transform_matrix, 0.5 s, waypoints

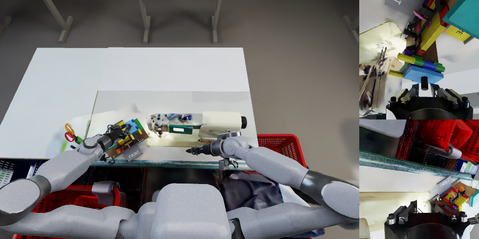R 346 -42 207, 17 62 -77, -31 77 55, 21. L 492 292 191, 71 -32 -63, 42 91 1, 23. Camera 59 -20 1171, 43 3 -90, 2 -100 -2
right matrix: -0.936 -0.310 0.168 0.346 -0.145 0.772 0.619 -0.042 -0.322 0.554 -0.767 0.207; gripper: 0.021
left matrix: -0.569 0.418 0.708 0.492 0.272 0.908 -0.317 0.292 -0.776 0.012 -0.631 0.191; gripper: 0.023

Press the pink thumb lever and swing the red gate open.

right matrix: -0.936 -0.311 0.167 0.346 -0.146 0.772 0.619 -0.042 -0.321 0.555 -0.768 0.207
left matrix: -0.595 0.552 0.585 0.465 0.498 0.824 -0.271 0.317 -0.631 0.130 -0.765 0.204; gripper: 0.000
